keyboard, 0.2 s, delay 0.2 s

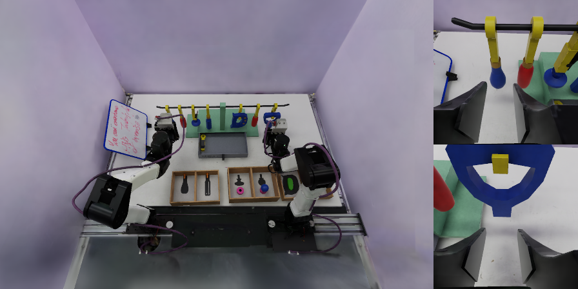R 266 875 603, -1 20 98, 100 0 1, 42. L -223 766 571, -4 8 100, 100 1 4, 36. Camera 950, -1 86 52, 100 1 0

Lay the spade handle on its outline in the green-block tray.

L> a2 w8
